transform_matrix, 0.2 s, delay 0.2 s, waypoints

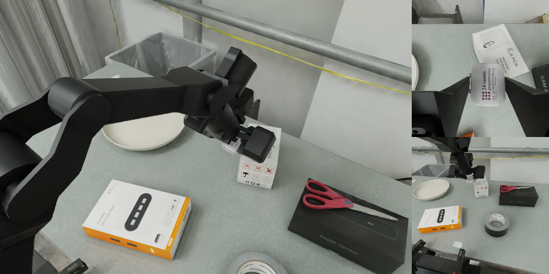R 516 -36 139, 54 -2 -84, -4 -100 0, 48. Camera 110 -232 581, 60 40 -70, 56 -83 0
matrix: 0.838 -0.040 0.545 0.516 -0.033 -0.999 -0.023 -0.036 0.545 0.001 -0.838 0.139; gripper: 0.048

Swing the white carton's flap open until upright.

matrix: 0.841 -0.050 0.539 0.496 -0.038 -0.999 -0.032 0.071 0.540 0.007 -0.842 0.036; gripper: 0.034
